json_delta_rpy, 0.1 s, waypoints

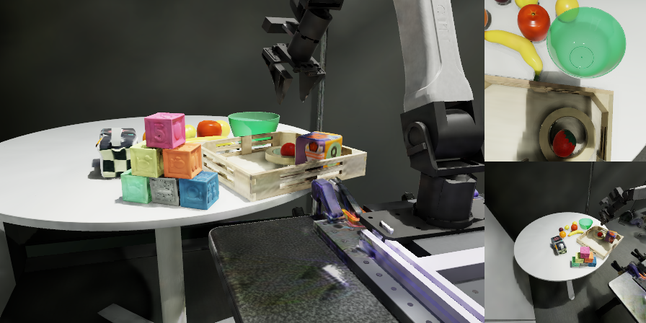R 471 26 159, 52 22 -82, 40 -92 0, 73. Camera -369 356 278, 93 -23 -29, -24 -97 0

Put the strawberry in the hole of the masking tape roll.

{"arm": {"position": {"x": -9.6, "y": -0.4, "z": 7.4}, "rotation": {"roll": -0.3, "pitch": 0.3, "yaw": -0.1}, "grip": 1.00}}
